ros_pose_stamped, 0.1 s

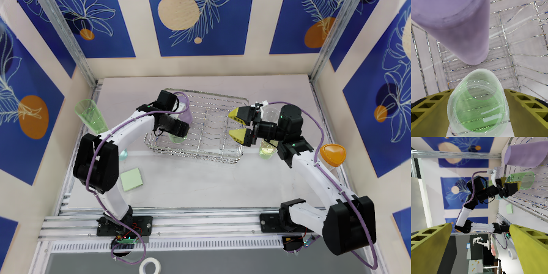R 259 -92 288, 28 96 -7, -2 -7 -100, 92. L 377 120 107, 41 -21 -89, -45 -90 0, 74. Camera -191 -7 950, 52 0 -85, -2 -100 -1
right_pose: {position: {x: 0.2588, y: -0.0920, z: 0.2884}, orientation: {x: -0.726, y: 0.103, z: -0.096, w: 0.673}}
right_gripper: {position: 0.0925}
left_pose: {position: {x: 0.3765, y: 0.1204, z: 0.1066}, orientation: {x: 0.947, y: -0.222, z: 0.227, w: 0.056}}
left_gripper: {position: 0.0736}

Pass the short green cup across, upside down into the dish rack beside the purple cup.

right_gripper: {position: 0.0928}
left_pose: {position: {x: 0.3704, y: 0.1239, z: 0.0926}, orientation: {x: 0.951, y: -0.218, z: 0.213, w: 0.053}}
left_gripper: {position: 0.0329}
